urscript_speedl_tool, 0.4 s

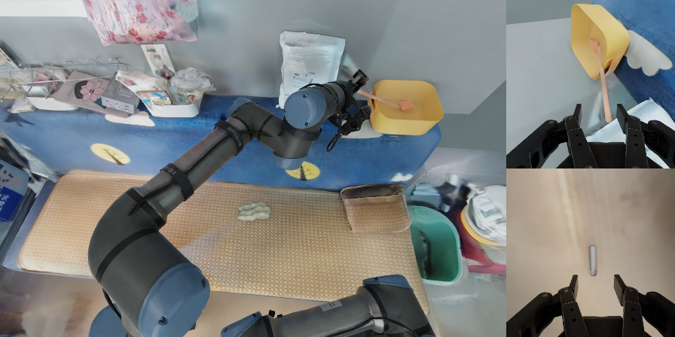R 9 1404 -74, 0 100 0, -27 0 -96, 52. L 262 529 543, 60 48 64, -53 84 -14, 52. Camera 1510, -4 87 49, 100 5 0

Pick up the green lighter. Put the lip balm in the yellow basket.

speedl(in_tool([0.000, 0.000, 0.000, 0.00, 0.00, 0.00]), a=5) # right
rq_move(104) # right
speedl(in_tool([-0.281, 0.129, -0.221, -0.18, -0.31, -0.67]), a=5) # left
rq_move(104) # left
